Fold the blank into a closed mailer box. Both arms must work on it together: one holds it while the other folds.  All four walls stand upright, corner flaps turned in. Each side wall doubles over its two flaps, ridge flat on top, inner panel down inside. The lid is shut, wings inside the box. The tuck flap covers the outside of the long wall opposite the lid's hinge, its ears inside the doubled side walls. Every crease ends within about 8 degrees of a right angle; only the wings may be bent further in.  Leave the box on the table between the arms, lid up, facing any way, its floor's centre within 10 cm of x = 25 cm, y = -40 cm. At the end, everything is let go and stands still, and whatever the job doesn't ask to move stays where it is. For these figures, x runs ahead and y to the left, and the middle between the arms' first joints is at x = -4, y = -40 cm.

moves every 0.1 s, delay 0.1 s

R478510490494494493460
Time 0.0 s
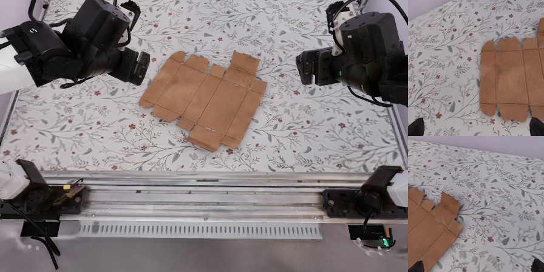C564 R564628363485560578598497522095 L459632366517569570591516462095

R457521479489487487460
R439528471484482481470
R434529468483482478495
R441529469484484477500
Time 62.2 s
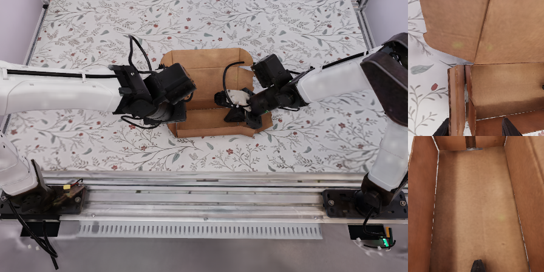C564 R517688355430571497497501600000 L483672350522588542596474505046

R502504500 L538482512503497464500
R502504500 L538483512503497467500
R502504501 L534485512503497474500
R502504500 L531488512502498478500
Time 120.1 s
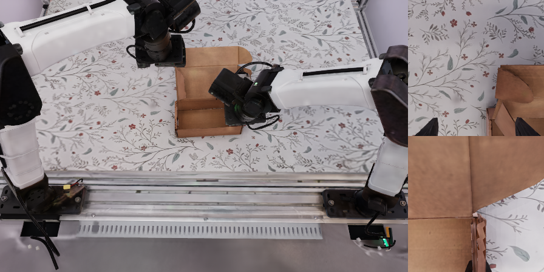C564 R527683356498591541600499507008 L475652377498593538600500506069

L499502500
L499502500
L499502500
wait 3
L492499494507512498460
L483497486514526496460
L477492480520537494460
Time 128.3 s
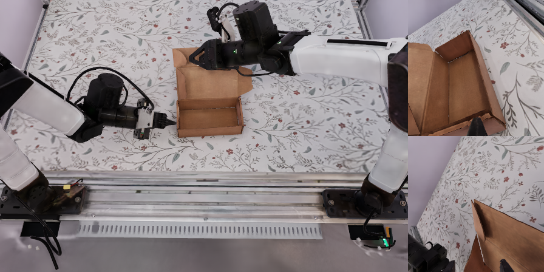C564 R495651378421553530560563549039 L483674345592539509489545411000

R491504504 L510494504
R491500505503501501500 L507500505
R490500504503501501500 L506503505
R491502503 L506505505
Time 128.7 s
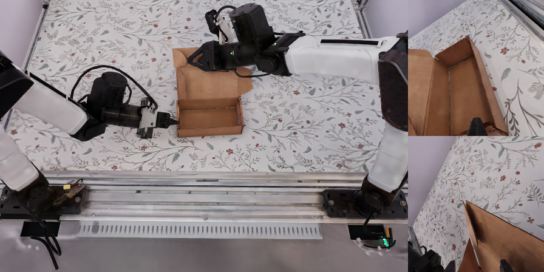C564 R494653379421554530561563548039 L486674344592539507488545411000

R492503501 L505501507
R493502499 L504502507
R493501499 L503504506
R493501498 L502505505
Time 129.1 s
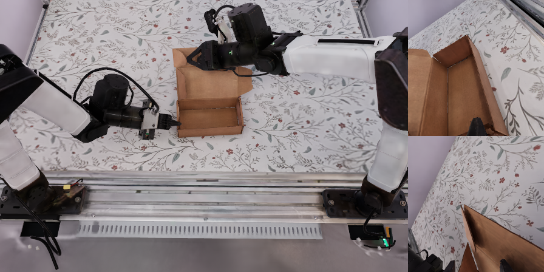C564 R493654380422554531562562548039 L486675344592537507488546412000

R493501498 L501506504
R494501498 L501506503
R496500499 L500506503498499502500
L500506503498499502500
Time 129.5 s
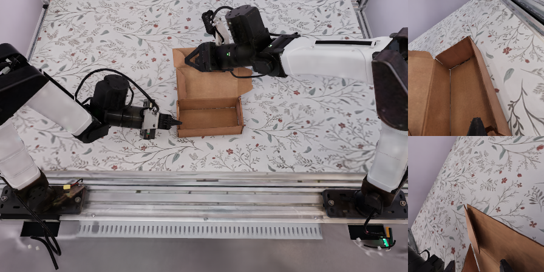C564 R492654379421553531561562549039 L487675345593536508489548413000

L500506503498499502500
L500506502498499502500
L499506502498499503500
L498506501498498503500
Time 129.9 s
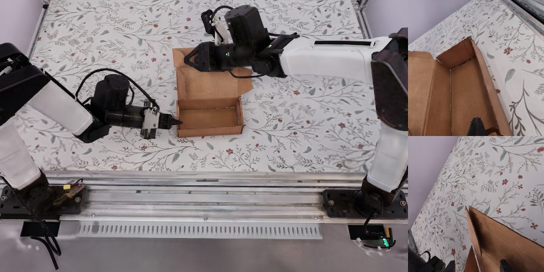C564 R492654380421553532561562550039 L487675345593535508489548413000

L498506501498499503500
L498506500498499503500
L498506500498499502500
L497506500498499502500
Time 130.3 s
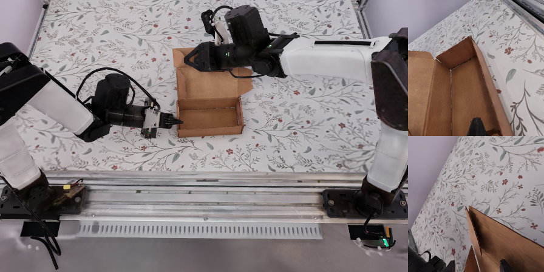C564 R492654380421553532561562550039 L488675346593536508489548413000

L497506499498499502500
L497505499
R496501500502500500500 L497505499
R490501499504500500500 L498505499
R485501499504500500500 L498504499
R481500499504500500500 L498504499
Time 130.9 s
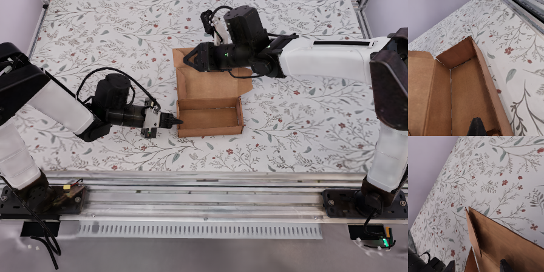C564 R491654380421553533562561550039 L488675346593536508489548413000

R482499500 L498504499
R485498501 L498504499
R490498501 L498504499
R493499500 L498504499
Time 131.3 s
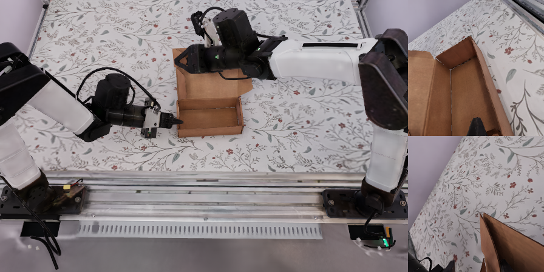C564 R485654379421552533561560552039 L488675346593536508489547413000

R496497498 L498504499
R498496497 L499504498
R498495495 L498504499
R497494494500501498500 L498504499
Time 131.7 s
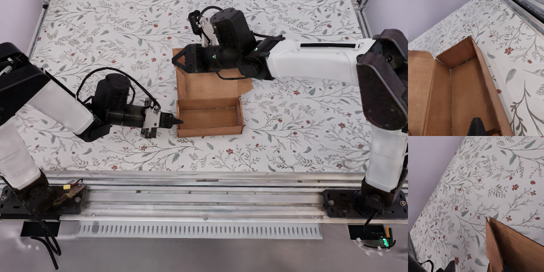C564 R484654379421551534561560552039 L488675346593536508489547413000

R495493493500503496500 L498504499
R494492493500505494500 L499504498
R497495494500505494500 L499504498
R499500496499506492500 L498504499
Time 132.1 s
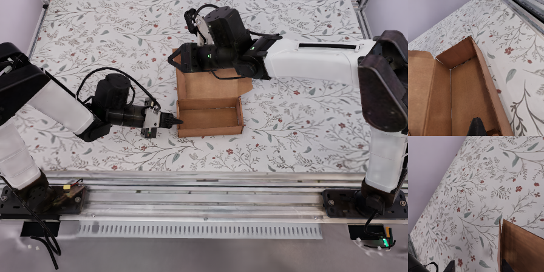C564 R481651378422552536563558552039 L488675346593536508489547413000

R501504497499507490500 L498504499
R501504499499507491500 L498504499
R500507498498507491500 L498504499
R502511497498506491500 L498504499
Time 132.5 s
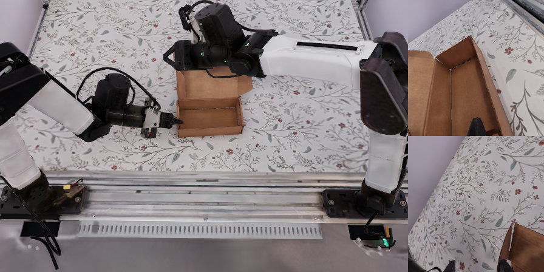C564 R479648377427555540568554550039 L488675346593536508489547413000

R504513499497505492500 L498504499
R506512499498504493500 L498504499
R506510499498503495500 L498504499
R505508499499502496500 L498504499
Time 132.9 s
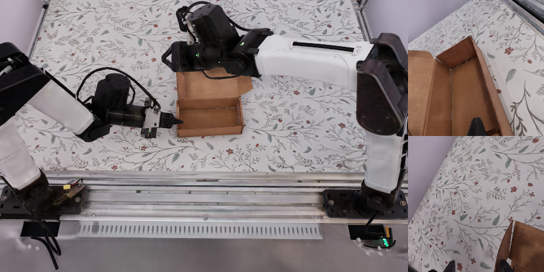C564 R479649377431558542572551547039 L488675346593536508489547413000

R504506498499501497500 L499503498
R503505498 L499504498
R502504498 L499503498
R501502498 L498504499
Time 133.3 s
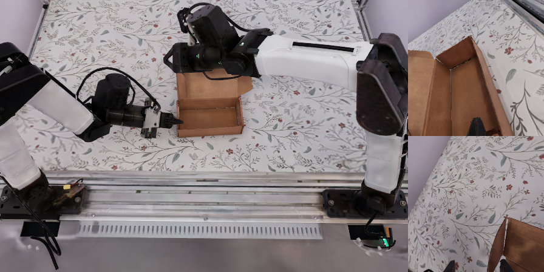C564 R480651377433560543574550546039 L488675346593536508489547413000

L498503499
L498504499
L498504499
L498504499
L498504499
R501503502504508495500 L498503499
R501505504508515490500 L498503499
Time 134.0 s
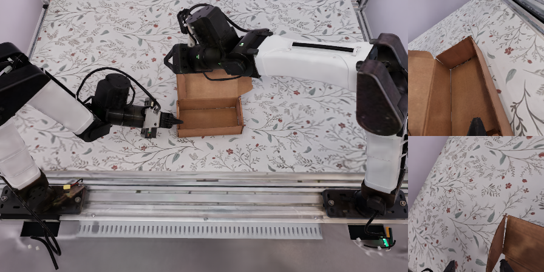C564 R480651377433561543574549545039 L488675346593536508489547413000

R501508506512522484500 L498503499
R502509509513526480500 L498504499
R508509514513529476500 L499504499
R515510517512531473500 L499503498
